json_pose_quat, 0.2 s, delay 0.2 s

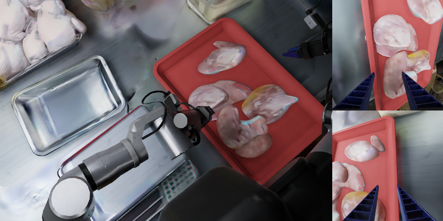R 305 -636 131, 59 26 -76, 2 -95 -31, 39. L 294 -247 117, 8 -55 -83, 0 -83 55, 57. Camera 141 23 1026, 26 -20 -94, -61 -79 0
{"right": {"position": [0.305, -0.636, 0.131], "rotation": [0.150, -0.939, 0.041, -0.308], "gripper": 0.039}, "left": {"position": [0.294, -0.247, 0.117], "rotation": [0.289, 0.956, 0.012, 0.039], "gripper": 0.057}}

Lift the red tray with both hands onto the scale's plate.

{"right": {"position": [0.302, -0.637, 0.104], "rotation": [0.152, -0.937, 0.046, -0.310]}, "left": {"position": [0.292, -0.249, 0.094], "rotation": [0.284, 0.958, 0.013, 0.035], "gripper": 0.058}}
